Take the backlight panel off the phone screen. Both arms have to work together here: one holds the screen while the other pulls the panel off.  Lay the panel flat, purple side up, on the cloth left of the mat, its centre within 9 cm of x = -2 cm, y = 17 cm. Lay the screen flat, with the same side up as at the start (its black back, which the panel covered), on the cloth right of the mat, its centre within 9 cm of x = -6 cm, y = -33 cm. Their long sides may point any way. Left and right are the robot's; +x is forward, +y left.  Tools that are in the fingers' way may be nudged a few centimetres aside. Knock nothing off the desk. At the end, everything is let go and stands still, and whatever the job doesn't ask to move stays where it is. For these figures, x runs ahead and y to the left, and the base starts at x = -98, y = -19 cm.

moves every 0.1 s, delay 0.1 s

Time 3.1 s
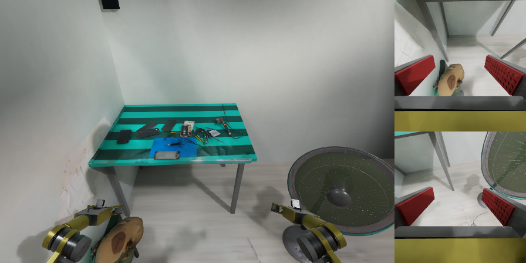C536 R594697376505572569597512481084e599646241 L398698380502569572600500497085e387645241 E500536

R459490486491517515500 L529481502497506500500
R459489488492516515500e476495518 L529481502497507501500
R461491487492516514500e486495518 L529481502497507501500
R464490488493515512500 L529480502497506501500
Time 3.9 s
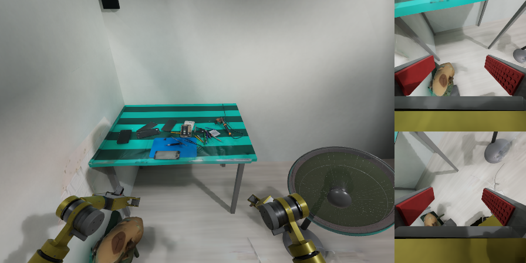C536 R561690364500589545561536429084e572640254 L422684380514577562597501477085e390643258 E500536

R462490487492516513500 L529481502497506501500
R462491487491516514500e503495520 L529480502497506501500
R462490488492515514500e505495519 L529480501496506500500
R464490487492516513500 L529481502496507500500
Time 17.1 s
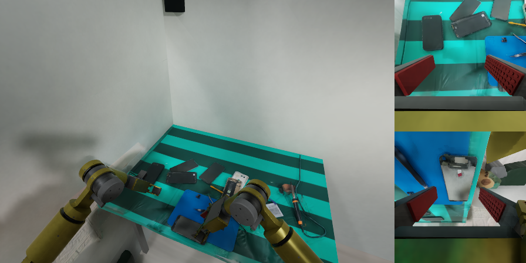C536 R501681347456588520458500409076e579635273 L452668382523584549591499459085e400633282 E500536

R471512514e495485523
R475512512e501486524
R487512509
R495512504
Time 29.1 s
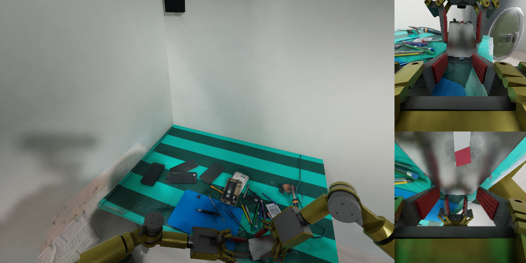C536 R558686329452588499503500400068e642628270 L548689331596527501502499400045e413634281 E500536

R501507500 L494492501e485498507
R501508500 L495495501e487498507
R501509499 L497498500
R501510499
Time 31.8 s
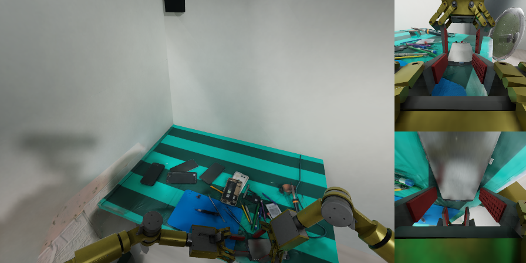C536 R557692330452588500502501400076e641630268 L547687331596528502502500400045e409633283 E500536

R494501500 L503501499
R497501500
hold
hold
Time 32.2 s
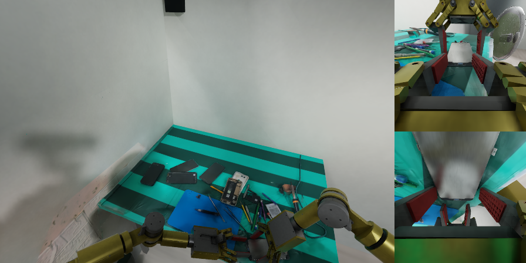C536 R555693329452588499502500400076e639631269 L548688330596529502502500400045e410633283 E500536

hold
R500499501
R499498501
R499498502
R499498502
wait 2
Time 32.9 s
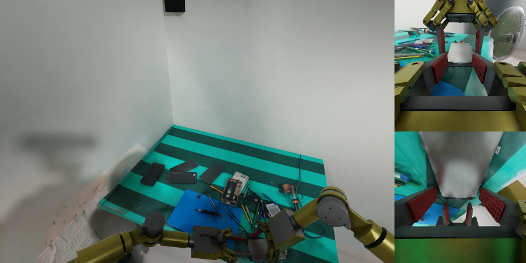C536 R555692330452588500502501400076e639630269 L548688330596529502502500400045e410633283 E500536

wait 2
R500500500500500500494
R500500500500500500494
R500500500500500500488
R500500500500500500488
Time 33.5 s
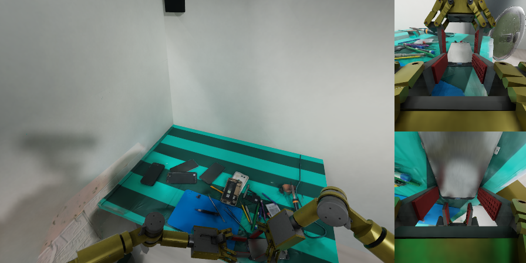C536 R555692330452588500502501400070e639630269 L548688330596529502502500400045e410633283 E500536

R500500499500500500488
R500499500500500500494
R500500500500500500494
R500500500500500500494
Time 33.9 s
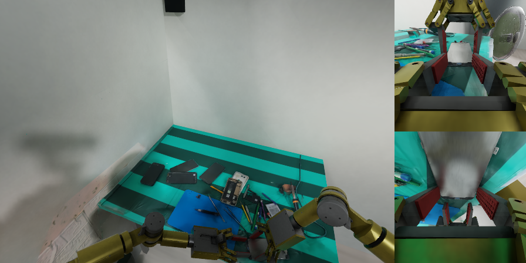C536 R555692330452588500502501400068e639630270 L548688330596529502502500400045e410633283 E500536

R500500500500500500504
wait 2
L503500500
L505500500
L506501501500502499500
L507502501
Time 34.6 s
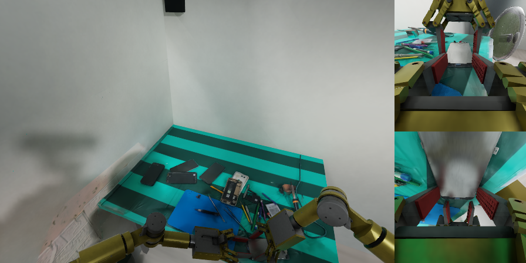C536 R555692330452588500502501400068e639630270 L549688330596528501501500400045e412633283 E500536

L505502502
L501505500
L500506500e504495506
L500507500e504495507
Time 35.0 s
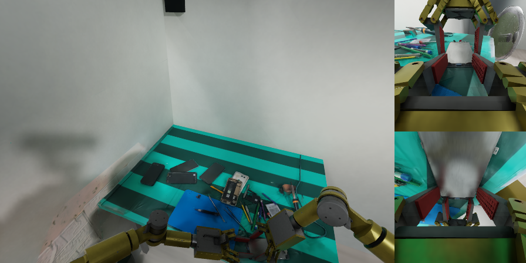C536 R555692330452588500501501400068e639630270 L551689330596527500500500400045e416631284 E500536

L499506500
L499504500
L499504500
L499503500
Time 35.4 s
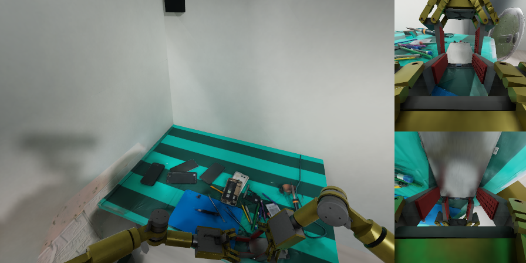C536 R555692331453588500501501400068e639630270 L552690331597526500500500400045e418630285 E500536

L499503500
L499502499
L499502499
L499503499
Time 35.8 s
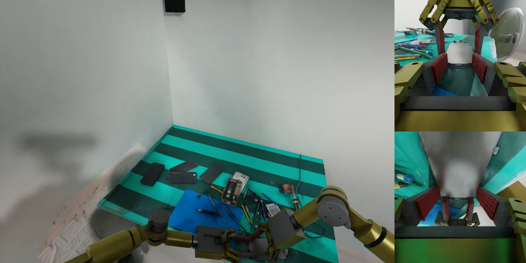C536 R555692331453588500501501400068e639630270 L552690331597526500500500400045e418630285 E500536

L499503500
L499502500
L499502499
L499503499
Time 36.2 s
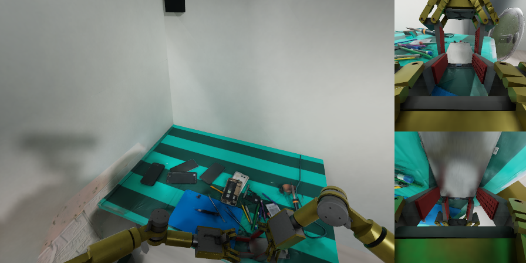C536 R555692331453588500501501400068e639630270 L552690331597526500500500400045e418630285 E500536

L499503499
L499502499
L499502500
R500499500 L499503500
R499498500 L499502499
R500497500 L499502499
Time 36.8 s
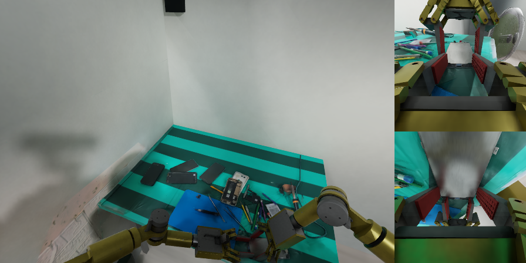C536 R555692331453588500501501400068e639630270 L552690331597526500500500400045e418630285 E500536

R500496500 L499503500
R500495500 L499503500
R500495500 L499502500
R501494500 L499502500
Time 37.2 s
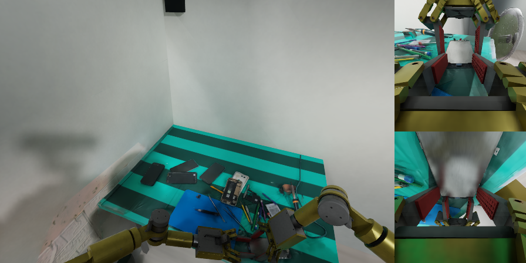C536 R556691330453588500501500400068e639630270 L552689331597526500500500400045e418630285 E500536

R501494500 L498503500
R502493500 L498503500
R503492500 L498503500
R504491500 L498504500
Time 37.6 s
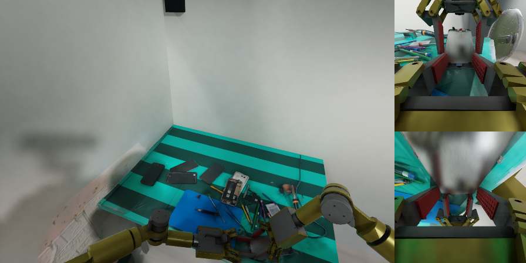C536 R556688330453588500501500400068e640629270 L553689331597526500500500400046e418630285 E500536

R504491500 L494513500
R504495501 L499503499
R502498501 L494517497
L499503499
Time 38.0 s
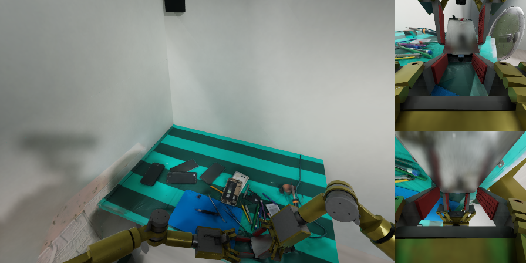C536 R557685330452588499502500400068e641629271 L552690331596526500500500400046e418630286 E500536

hold
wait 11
L499500500
L499499500
L498496499
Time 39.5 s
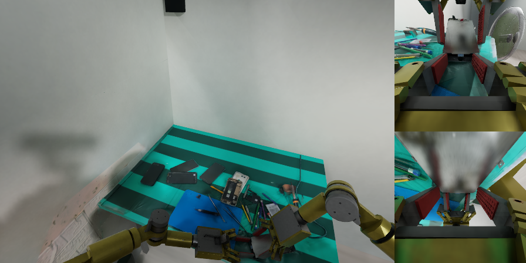C536 R557685330452588499502500400068e641628271 L552690331596527500500500400046e417630286 E500536

L497493499
R500499500500500501500 L497493499
R500499500500500503500 L498493500
R501499500500500508500 L499495500
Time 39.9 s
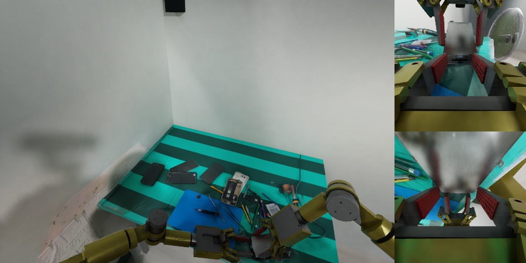C536 R557685330451587500502501400068e641628270 L551688331596527500501499400046e414631286 E500536

R501498501500501512500 L499498500
R503499500499501513500
R503499499499500513500
R503499500499501513500
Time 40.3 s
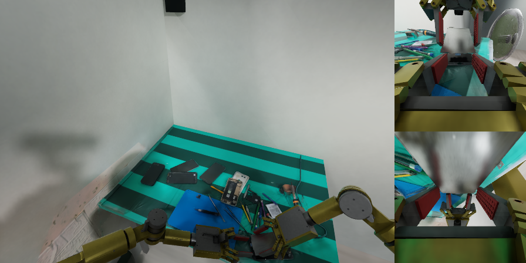C536 R557683331436577500502502400068e645629264 L550687330596527500500499400046e412631286 E500536

R502499500499501514500
R502499501500501514500
R502498501500501513500
R503499500499501513500
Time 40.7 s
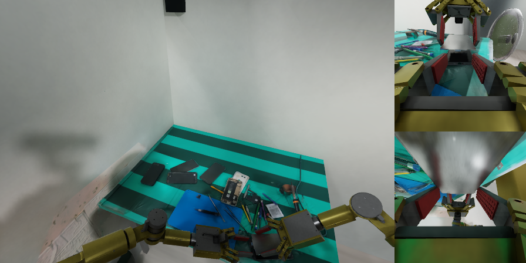C536 R558683331422562500502502400068e646630258 L550687330596527500500499400046e412631286 E500536

R502498501499501513500
R502498501499501513500
R502498501500501513500
R502499502500501509500
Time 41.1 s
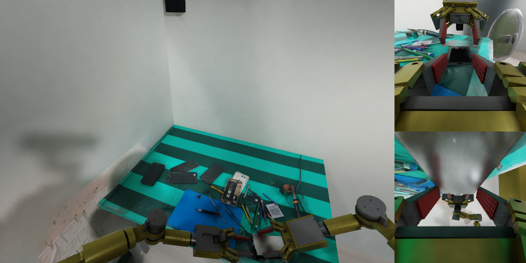C536 R559683330411546500501501400068e645631256 L550687330596527500500499400046e412631286 E500536

R501499501499500505500
hold
hold
hold
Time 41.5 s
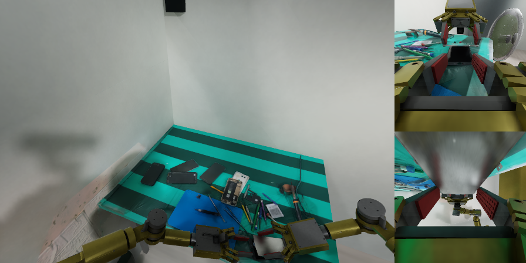C536 R559683330408540499501500400068e643632257 L550687330596527500500499400046e413631286 E500536

hold
L504500500
L507501500
L511501500
L515501501
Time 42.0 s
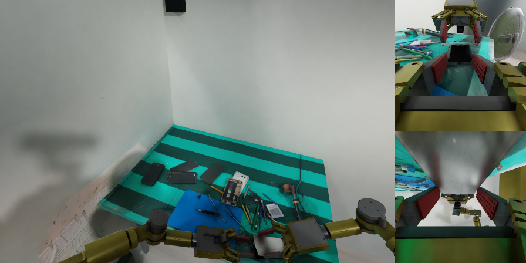C536 R559683330408539499501500400068e643632257 L552688330596528500501499400046e415630286 E500536

L514501500
L510501500
L505504500
L502506500
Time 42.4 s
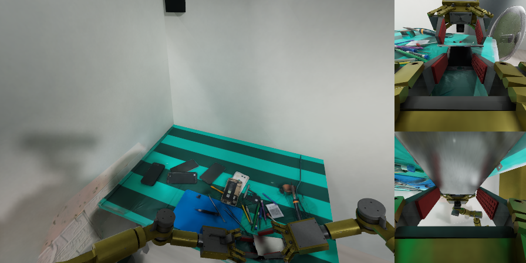C536 R559683330408539499501500400068e643632257 L557689330596528500500500400046e421628287 E500536

L501506500e507493505
L500506501e506493506
L499505501
L499504500
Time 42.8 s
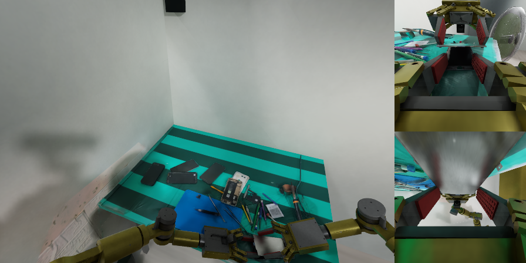C536 R559683330408539499501500400068e643632257 L558690331596526500500500400046e424626288 E500536

L499504500
L499503500
L499503499
L498503499
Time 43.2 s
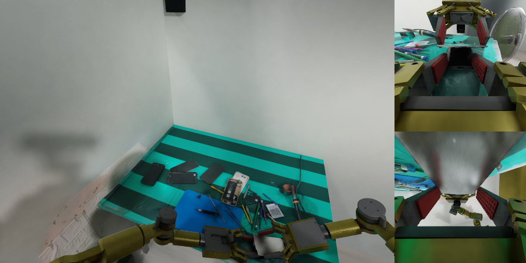C536 R559683330408539499501500400068e643632257 L558690331597526500500500400046e426625288 E500536

L498503500
L499503499
L499502499
L498503499
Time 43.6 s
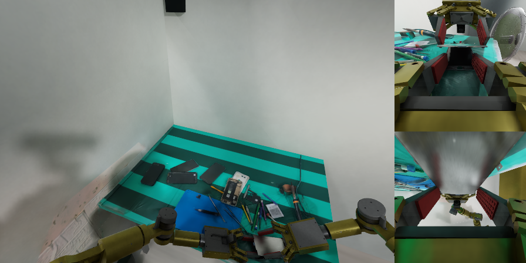C536 R559683330408539499501500400068e643632257 L558690331597526500500500400046e426625288 E500536

L498503499
L499503500
L499503500
L499502499
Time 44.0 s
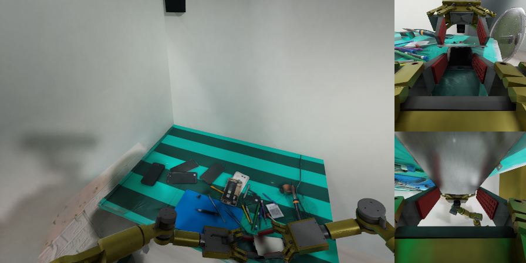C536 R559683330408539499501500400068e643632257 L558690331597526500500500400046e426625288 E500536

L498503499
L498503499
L499503499
L499503500
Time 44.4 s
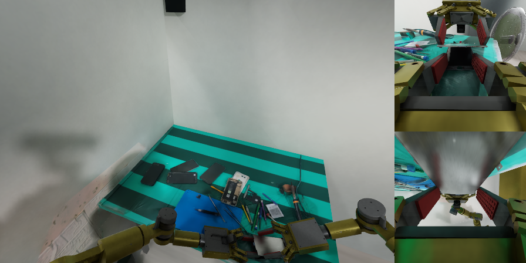C536 R559683330408539499501500400068e643632257 L558690331597526500500500400046e425625288 E500536

L498502500
L498503499
L499503499
L499502500
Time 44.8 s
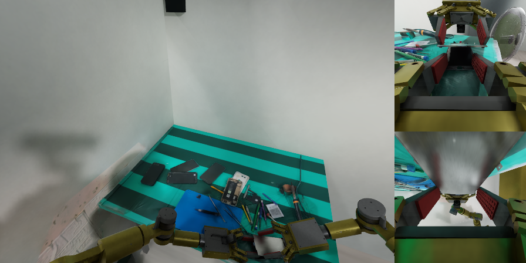C536 R559683330408539499501500400068e643632257 L558690331597526500500500400046e425625288 E500536

R499500500 L498503499
R499499500 L498503499
R497498500 L499503500
R495498500 L499503500
R495498500 L499503499
R495498500 L499503499
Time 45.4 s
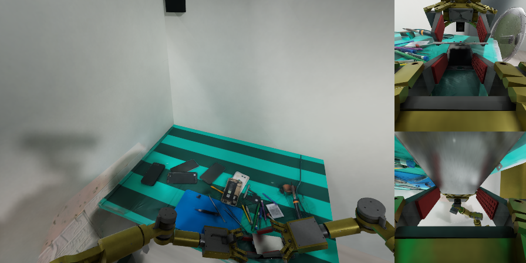C536 R558681330408539500501501400068e643632257 L558690331597526500500500400046e425625288 E500536

R495496500 L498502499
R496495500 L498502499
R498493500 L498503500
R499491500 L499503500
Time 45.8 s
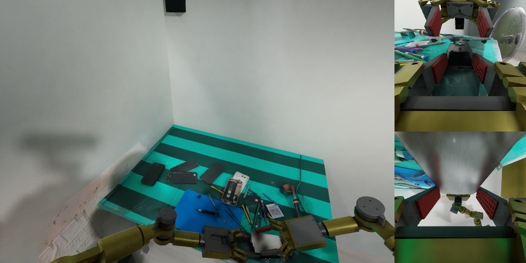C536 R556679331408539500501501400068e643632257 L558690331597526500500500400046e425626288 E500536

R499490500 L499503499
R500490500 L499503499
R500493500 L499503499
R499496500 L499503500
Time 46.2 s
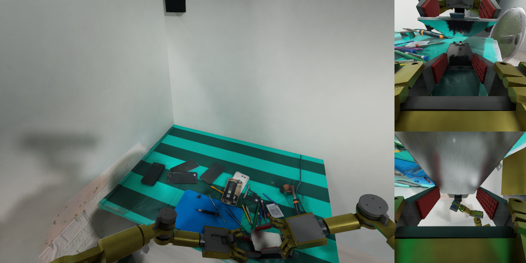C536 R555676331408539500501501400068e643632257 L558690331597526500500500400046e425625288 E500536

L498503500
L498502499
L499503499
L499503499
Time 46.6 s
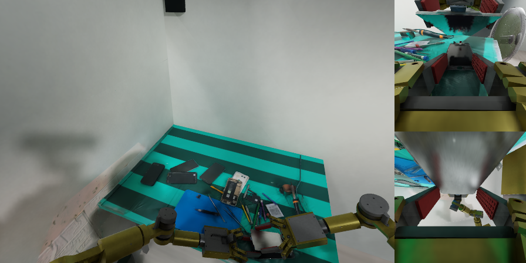C536 R555675331408539500501501400068e643632257 L558690331597526500500500400046e425625288 E500536

L499502499
L499503499
L498503499
L498503499
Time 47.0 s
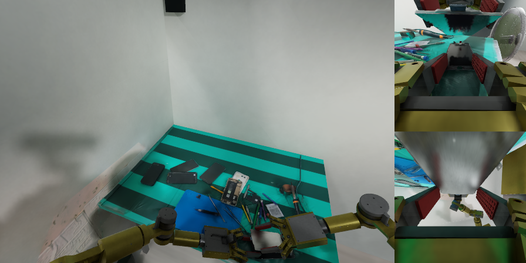C536 R555675331408539500501501400068e643632257 L558690331597526500501500400046e425625288 E500536

L499503499
L499503500
L498503500
L499502499
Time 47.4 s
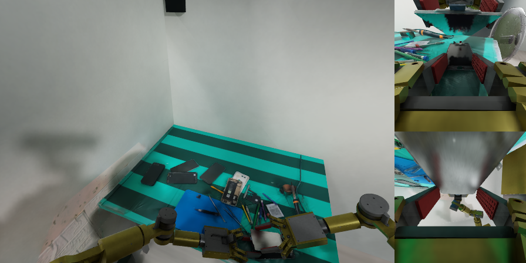C536 R555675331408539500501501400068e643632257 L558690331597526500500500400046e426625288 E500536

L499503499
L498503499
L498503500
L499503500
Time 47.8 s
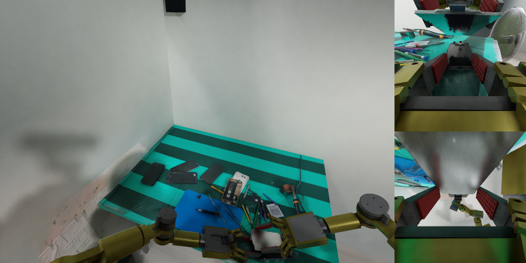C536 R555675331408539500501501400068e643632257 L558690331597526500500500400046e425625288 E500536

L499502499
L499502499
L498503499
L498503500
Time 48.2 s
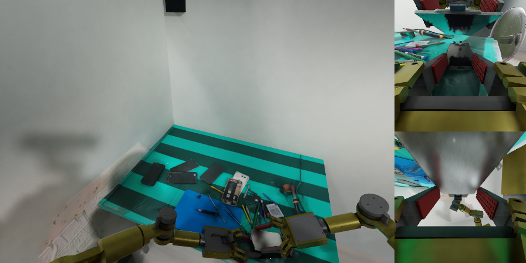C536 R555675331408539500501501400068e643632257 L558690331597526500500500400046e425625288 E500536

L499503500
L499503499
L498503499
L499503499
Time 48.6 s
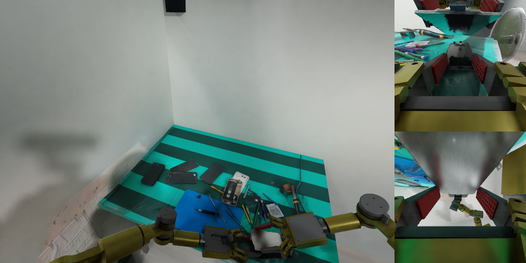C536 R555675331408539500501501400068e643632257 L558690331597526500500500400046e425625288 E500536

L499503499
L498503500
R501498500 L498501500
R501496500 L499500499
R501489500 L499497499
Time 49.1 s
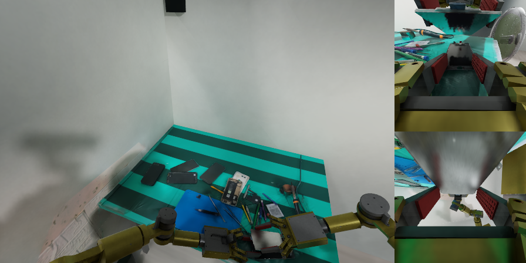C536 R555674331408539500501501400068e644631257 L558690331597526500500500400046e424626288 E500536

R502483500 L499492499
R503476500 L496489499
R502470500 L492488499
R498464503501500504500 L482486500501501500538
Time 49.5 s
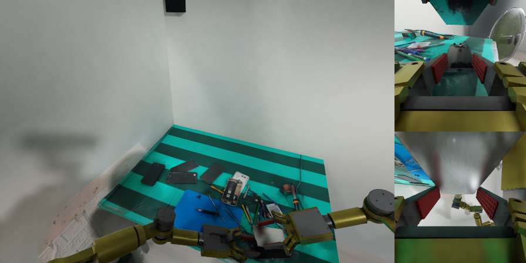C536 R556666331408539499501501400068e646630257 L556687331596527500501499400046e418628288 E500536

R494460507501500507500 L473483501501501499538
R487458513500500513500 L472474508501500496527
R482456518500500519500 L476465513500500493509
R479455521499501522500 L479459517500500490500e486506491
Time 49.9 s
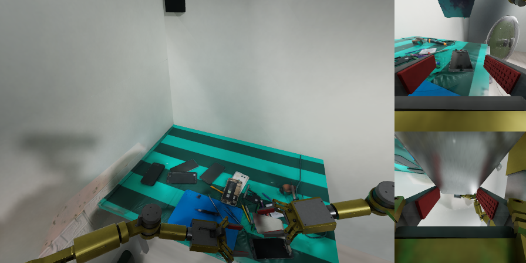C536 R552649334403524499501500400068e644630260 L546677332597523500500500400082e405629289 E500536

R478455522499501523500 L480456520500500489500e493506490
R478455521500500523500 L482455521499499489500
R478455521500500523500 L482454520500499489500
R478455521499500523500 L482453520500499489500
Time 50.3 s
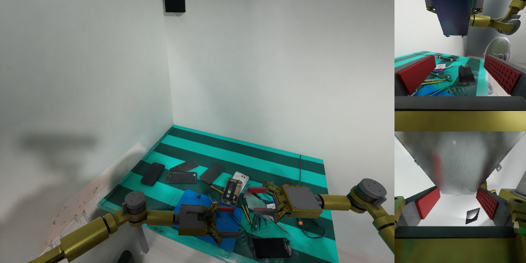C536 R543629343401489500500500400068e631633268 L538657340600506499499499400083e401630287 E500536

R478454521499500524500 L482454520499500489500
R478455521500500523500 L482454521500500489500
R479456521500500522500 L482454521500499489500
R484465516499500518500 L483455520500499489500e506497503
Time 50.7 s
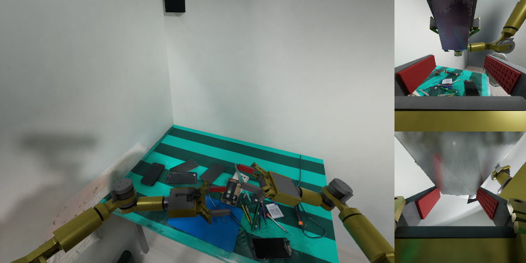C536 R534610352410456500500500400068e616632279 L530637349599490500500499400083e400629289 E500535

R488474512499500513500 L483457519500500490500e508495505
R493486506500500507500 L493465515499500492500
R497495502 L501475511500499494500
L507485505
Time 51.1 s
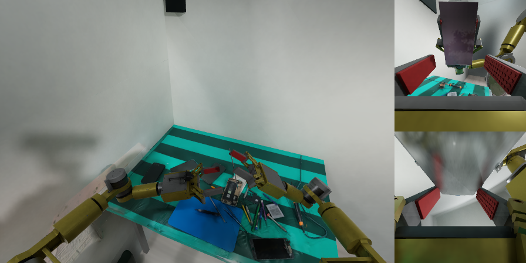C536 R529601356419442500500499400068e607629285 L525621356597476500500499400083e402627291 E500535

L512494501
L509496500
L504498500
Le496497504
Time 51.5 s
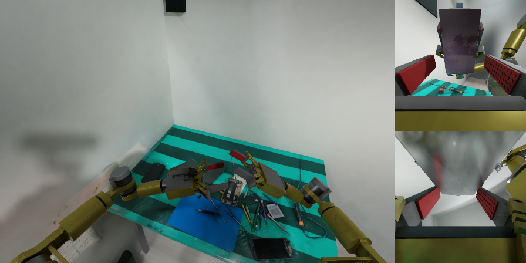C536 R529601357419442501500499400068e607629285 L528617357597474501500499400083e405626292 E500535

Le495497503
hold
hold
hold
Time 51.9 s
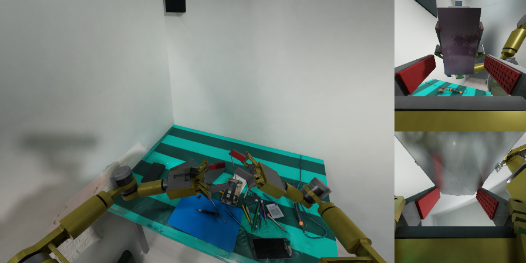C536 R529601357419442501500499400068e607629285 L529617357597474500500499400083e405625293 E500535

L502499500
L504498500
L507497500500500501500
L511495500
L512495500
L511495500500500501500
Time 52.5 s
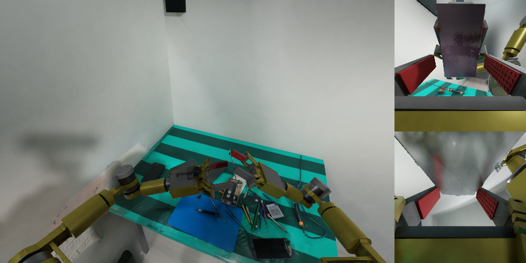C536 R529601357419442501500499400068e607629285 L532616357597475501500499400083e406624294 E500535

L507497500e497495506
L503498500e496495506
hold
hold
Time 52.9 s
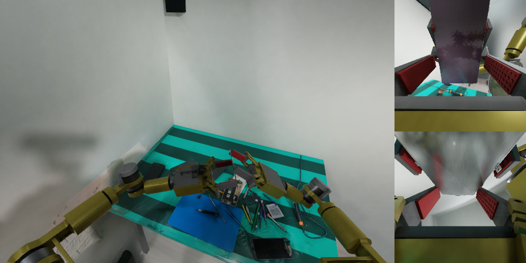C536 R529601357419442501500499400068e607629285 L535614357597476500500499400083e406623296 E500535

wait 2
L500500500500500500495
L500500500500500500495
L500500500500500500490
L500500500500500500490
